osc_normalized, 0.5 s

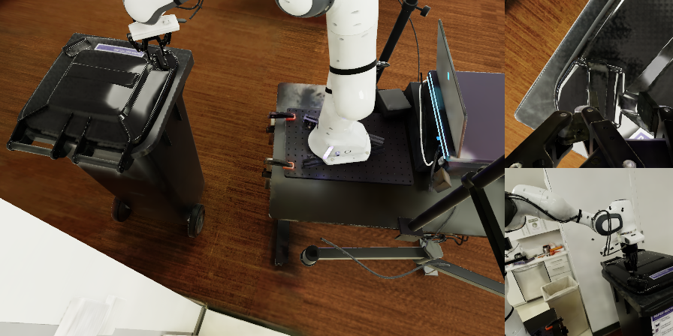R 610 -166 271, 6 2 -100, 88 47 6, 43. Camera 229 645 1049, 3 -46 -89, -100 -6 -1

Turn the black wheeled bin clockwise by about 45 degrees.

[-0.003, 0.001, -0.001, 0.001, 0.004, 0.009, 0.00]
